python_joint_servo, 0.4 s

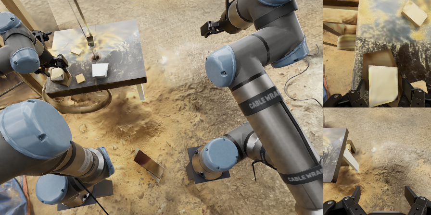R joints -72 -54 -112 -76 83 16, 380 -350 924, 47 1 -88, 0 -100 -1, 87. L joints -71 -90 -113 -65 87 13, 493 312 688, 5 -4 -100, 9 -99 4, 75. Camera -88 -70 1455, 39 -7 -92, -18 -98 0
right.servo_j([-1.252, -0.950, -1.962, -1.332, 1.442, 0.282])
right.gripper.move(0.087)
left.servo_j([-1.245, -1.571, -1.973, -1.133, 1.523, 0.228])
left.gripper.move(0.075)

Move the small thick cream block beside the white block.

left.servo_j([-1.245, -1.569, -1.977, -1.132, 1.524, 0.229])
left.gripper.move(0.076)
